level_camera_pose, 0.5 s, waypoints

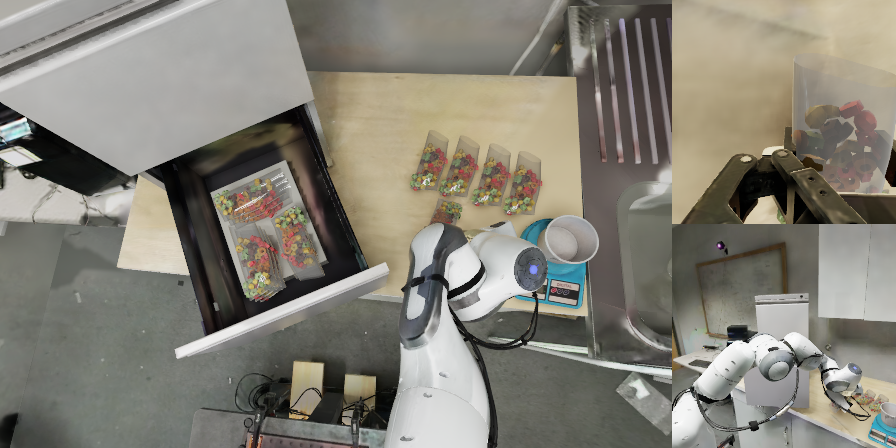R 148 920 192, -27 90 35, -87 -38 31, 60. Camera 952, -11 96 25, 99 11 0
R537730298473590535413462531060

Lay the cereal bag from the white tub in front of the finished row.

R534730298472589535412461528059
